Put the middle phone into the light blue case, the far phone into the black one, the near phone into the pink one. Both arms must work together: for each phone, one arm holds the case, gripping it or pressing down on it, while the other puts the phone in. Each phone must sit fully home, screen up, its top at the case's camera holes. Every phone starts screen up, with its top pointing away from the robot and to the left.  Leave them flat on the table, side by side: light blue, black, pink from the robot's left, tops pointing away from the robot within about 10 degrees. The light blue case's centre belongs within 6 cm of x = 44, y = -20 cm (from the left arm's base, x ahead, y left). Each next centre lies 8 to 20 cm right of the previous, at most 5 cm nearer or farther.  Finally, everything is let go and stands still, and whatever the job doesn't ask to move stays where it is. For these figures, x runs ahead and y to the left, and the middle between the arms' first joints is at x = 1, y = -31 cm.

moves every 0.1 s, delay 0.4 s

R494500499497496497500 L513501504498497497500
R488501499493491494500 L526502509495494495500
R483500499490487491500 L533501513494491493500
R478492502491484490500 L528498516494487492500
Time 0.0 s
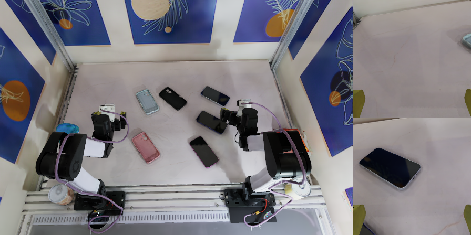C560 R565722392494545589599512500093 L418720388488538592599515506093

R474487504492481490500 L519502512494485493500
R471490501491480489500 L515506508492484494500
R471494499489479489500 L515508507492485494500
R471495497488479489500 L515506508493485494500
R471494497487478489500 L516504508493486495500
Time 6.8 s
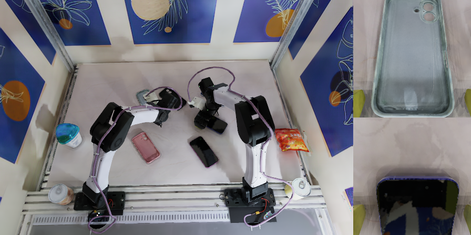C560 R532738388490599509554498584093 L464736403468570564589499546093

R500500498499500500485 L500501499499500500486
R500500498499500500485 L500501499499500500486
hold
hold
hold
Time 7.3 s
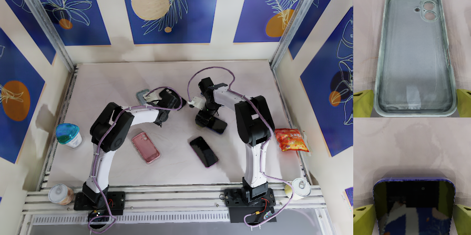C560 R532738388490599509555498584071 L464736403467570564589500546075

hold
R500487500502500501490 L500486500503501499490
R500474500505500502490 L500472500506500498490
R497464501507502503490 L504463494507502498490
R495454501509503504490 L507455488509504497490
R490453503509508504490 L516456479510509497490
R485458504507512505490 L523461473510512497490
R481467504506514504490 L525469473509513496490
R478473502504515504490 L528473474509513495490
R478476502504516503490 L528474475509513494490
R479478505504517503490 L530474474510514493490
R485482505504514501490 L526474483509511493490
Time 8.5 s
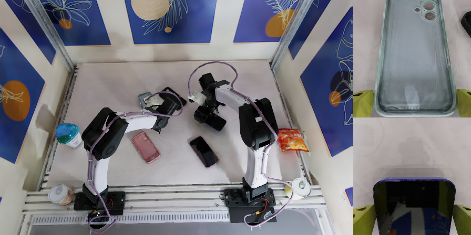C560 R528729390486598516562496578071 L468731391474570567594501535075

R487486505503515500490 L527475483509511492490
R488489505502515500490 L529476480509512492490
R486491505502516499490 L531478472508514492490
R490493505502513499490 L528477479508511492490
R487493505502515499490 L528481482507510492490
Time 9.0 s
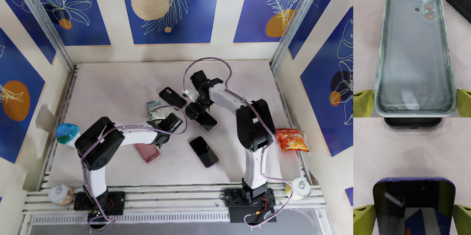C560 R519724391482597519574500567071 L475731378485569571598502520075

R483492507502519499490 L528486481506510492490
R486492507503516499490 L522487485506508493490
R481491507504519501490 L519493491505506494490
R479491507504522502490 L515498500505504495490
R472490512505526505490 L512501504504502495490
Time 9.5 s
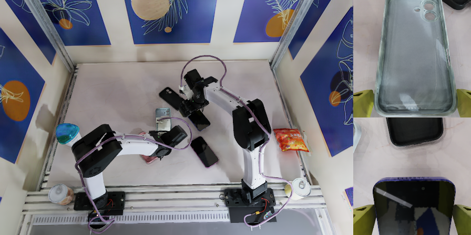C560 R512723392483596521584503554071 L482732366495569572600502505075

R467489513506527507490 L509507505502501497490
R467490512506528508490 L507507504
R469489514507527509490 L507503504501501497490
R477489515508523507490 L508499505501501496490
R480490514509519506490 L509499504501501496490
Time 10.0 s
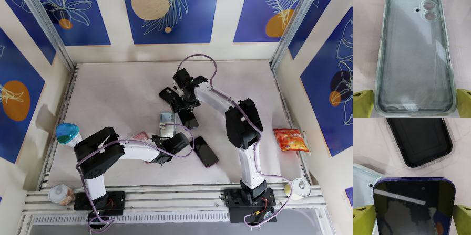C560 R501722394483595525594508533071 L485735362499569572600503499075

R482491513509517505490 L509499504501501496490
R482491512509514505490 L510500504501501496490
R485493509509510503490 L509500504501501496490
R489493508509507502490 L510500504501501496490
R492494507508505501490 L510500504501501496490
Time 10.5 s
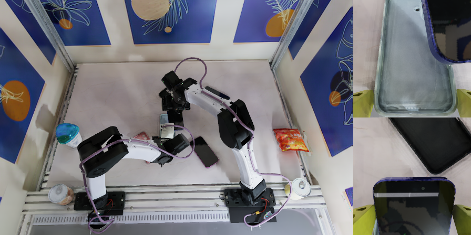C560 R492722394483594528598515510071 L485736362498570572600504499075

R494496506508504500490 L509500504501501496490
R495498504507504499490 L509500504501501496490
R495500502507503499490 L509500504501501496490
R496500503507503499490 L510500503501501496490
R498500504506502499490 L510500504501501496490
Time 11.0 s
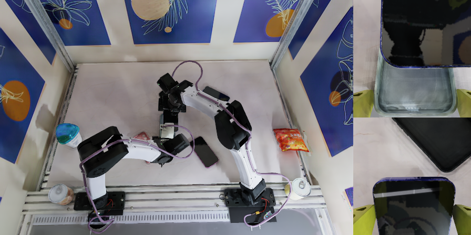C560 R489722393482594530598518503071 L485736362498570572600504499075

R500499505506502498490 L509500504501501496490
R501499506507502498490 L509500504501501496490
R501499506507502498490 L509500504501501496490
R501499506506502498490 L510500504501501496490
R500497505505502499490 L509500504501501496490
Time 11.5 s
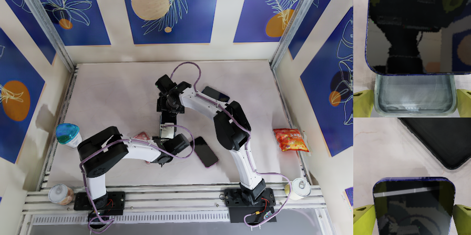C560 R487723392482593531598518503071 L485736362498570572600504499075

R499495504505501500490 L510500504501501496490
R500496503503501500490 L509500504501501496490
R501496501 L510499504501501496490
R500494501 L510500504501501496490
R499494501 L510500504501501496490
R499494501 L509500504501501496490
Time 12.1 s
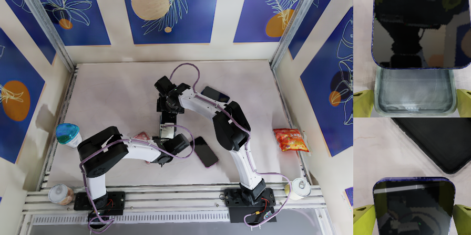C560 R487724393485592535599516502071 L485736362498570572600504499075

R499494501 L509500504501501496490
R499494501 L510500504501501496490
R499494501 L510500503501501496490
R499494501 L510500504501501496490
R499494501 L509499504501501496490
R499494501 L509500504501501496490
R499494501 L509500504501501496490
R499495501 L509500504501501496490
R499495500 L510500504501501496490
R499495500 L510500504501501496490
R500496500 L510500503501501496490
R500497500 L509500504501501496490
R501498499 L509500504501501496490
L509500504501501496490
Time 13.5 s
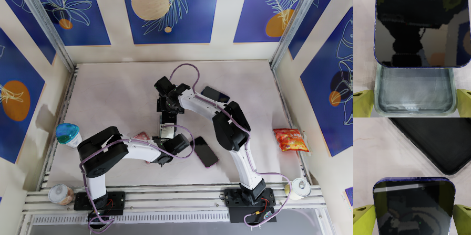C560 R487724393485592536599516502071 L485736362498570572600504499075

R501501499 L509500504501501496490
R501502498 L509500504501501496490
R496509495496498502490 L509500504501501496490
R491516491493496504490 L510500503501501496490
R489521490492495504490 L510500503501501496490
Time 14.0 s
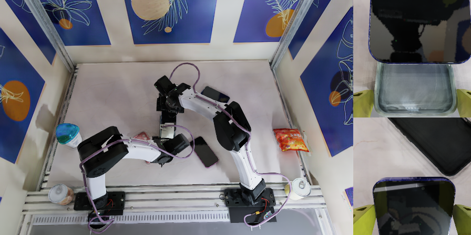C560 R487722394484592537599517502071 L485736362498570572600504499075

R489525490492495503490 L509500504501501496490
R492527493493497501490 L509500504501501496490
R495529495494498500490 L509500504501501496490
R497529496495498498490 L510500504501501496490
R499530496495498497490 L509500504501501496490
R502530496495499496490 L509500504501501496490
R503531495495499495490 L509500504501501496490
